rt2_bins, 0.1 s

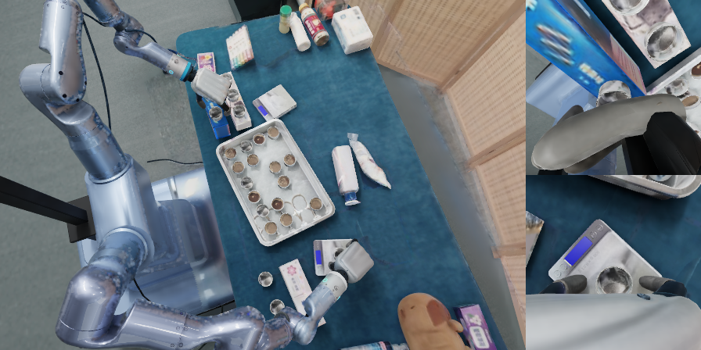R 530 -266 37, -15 31 -94, 89 45 0, 62, tips -13 90 123, -25 143 142, -31 77 83, -45 60 77, -63 68 61. L 296 275 128, -21 -26 -94, 79 -62 -1, 62, tips 15 85 128, 28 138 140, 32 74 89, 50 64 80, 65 80 68. Camera 286 -269 1062, 9 29 -95, 95 -30 0

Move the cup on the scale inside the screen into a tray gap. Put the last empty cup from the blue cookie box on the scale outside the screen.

0 128 128 128 128 128 128 85 128 128 128 128 128 128 128 128 128 128 128 128 128 128 128 128 128 128 128 128 128 77 128 128 128 128 128 128 128 128 128 128 128 128 128 128 128
